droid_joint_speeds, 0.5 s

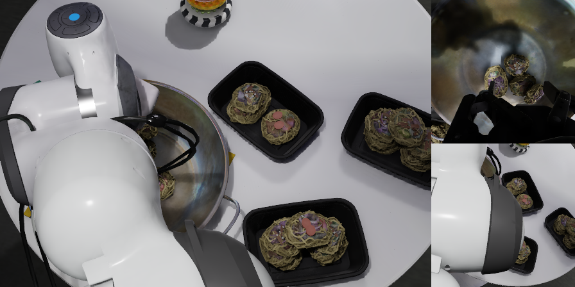R joints -2 40 -12 -93 10 131 82, 670 -144 99, -2 0 -100, 99 -16 -2, 88. Camera 141 -13 1105, 40 -25 -88, -53 -85 0

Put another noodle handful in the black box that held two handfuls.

[0.10, 0.17, -0.05, 0.03, 0.10, 0.16, 0.42, 0.00]
